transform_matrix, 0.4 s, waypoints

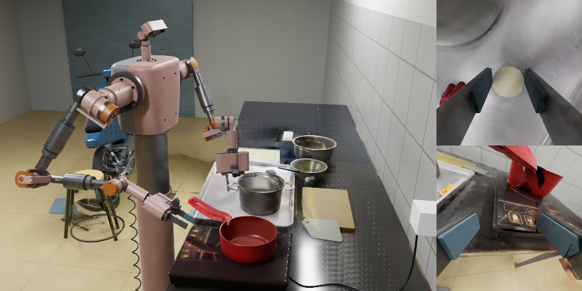R 372 -427 82, 93 -3 -36, 8 -95 29, 78. L 412 -20 40, 12 -21 -97, -87 -50 0, 42. Camera 944 -1677 874, -32 88 -34, 94 34 0
right matrix: 0.355 0.081 0.931 0.372 0.296 -0.955 -0.030 -0.427 0.886 0.287 -0.363 0.082; gripper: 0.078
left matrix: 0.487 -0.865 0.118 0.412 -0.840 -0.501 -0.208 -0.020 0.239 0.002 -0.971 0.040; gripper: 0.042

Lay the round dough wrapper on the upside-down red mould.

right gripper: 0.077
left matrix: 0.487 -0.864 0.126 0.416 -0.837 -0.503 -0.213 -0.002 0.248 -0.001 -0.969 0.050; gripper: 0.040
